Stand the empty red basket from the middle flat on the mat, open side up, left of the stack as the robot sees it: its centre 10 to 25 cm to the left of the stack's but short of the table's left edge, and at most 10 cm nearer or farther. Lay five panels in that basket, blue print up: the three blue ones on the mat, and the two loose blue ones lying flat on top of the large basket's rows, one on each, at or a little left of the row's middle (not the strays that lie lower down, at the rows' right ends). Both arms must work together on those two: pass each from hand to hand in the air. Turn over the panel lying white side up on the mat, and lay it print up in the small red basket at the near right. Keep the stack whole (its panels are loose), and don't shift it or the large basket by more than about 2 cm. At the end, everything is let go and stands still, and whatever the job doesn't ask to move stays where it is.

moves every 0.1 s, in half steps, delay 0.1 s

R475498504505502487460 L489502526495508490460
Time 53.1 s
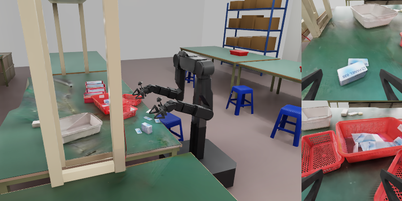C519 R461666747412536468466501594099e565677798 L501667638413536467465503594099e614677668

R453496507507504475460 L478506549492516482460
R428478506506504477467 L463498567488522481466
R426484512507504475488 L462494565488522481486
R430498517510506472500 L464496566488522481500
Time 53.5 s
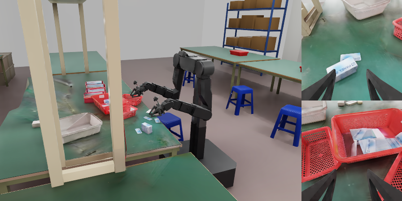C519 R453665747419551471467502595052e554676795 L498669647416547474476511596052e610677666

R431500516511506470500 L466500564488522481500
R429496513508504471500 L466502566488522479500
R429494515508504471500 L464506564488520479500
R431498516511506470500 L461504567490520481500
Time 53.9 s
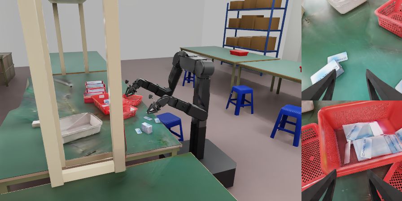C519 R441664749431569477470502596052e535670792 L492669659421558481493521597051e601676663

R431498516509506469500 L464506572490522480500
R431500514509506469500 L464506572491522478500
R433502514510504467500 L462504569490522480500
R434502512511504468500e411428500 L462504571490522480500
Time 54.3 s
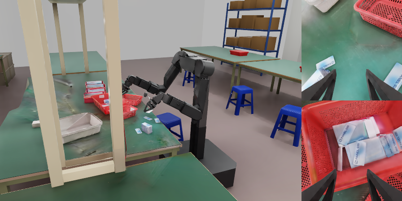C519 R429663751447583484475502597052e518661789 L486671671429569488510528595051e589675663

R434502512511504468500e413420501 L465508573491522478500
R446504515510504472500 L464508572491522478500
R459506513506504477500 L464506572491522478500
R476510515508502484500 L465506574491522478500
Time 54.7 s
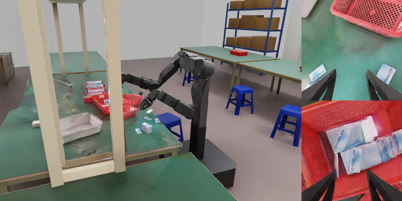C519 R417662751463592489477502597052e503647788 L481672683440579491528532590051e576671664

R482508519508502488500 L464506576491522478500
R492506510503502492500 L467510575491522478500e423464506
R495502509 L465510574491522478500e400424434
R497502508 L467510567487522476500
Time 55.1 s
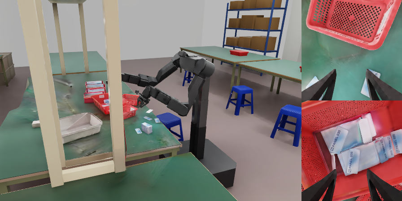C519 R415663753469595492478500597052e497640791 L475673695450586494544531584051e564667667

R497500508 L465512532471522479500e371358415
R498498506 L468516525473520480500
R498498506e493486519 L478520543486516480500
R498498506e492484523 L484518550491514484500
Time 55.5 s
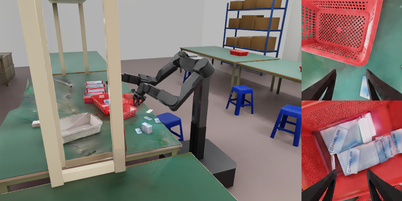C519 R415663753469595493478500597052e497640791 L469672706462592494559529575051e541643652

R496498511 L489506526494506492500
L488502515496504494500e466454505
R501502496 L491506518494506492500e464450506
R501502496 L486502510489506494500
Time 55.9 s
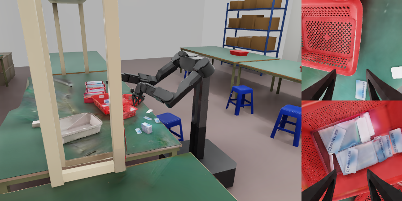C519 R415663754470595493478500598052e496638794 L467675714471596494568525569051e533636657

R502500494e494484517 L488502515496504494500
Re493482519 L496506524498506495500e474462514
R497498509 L494506521496506494500e470452513
R498496506 L487498508490506499500
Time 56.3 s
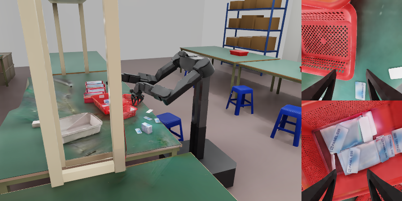C519 R415664753470595493477500597052e496636795 L466676717475597493571523566051e529630658

L490500511497504497500
Re495486515 L500506513e485476512
Re495486515 L499504508e487478506
R499498504 L494496498
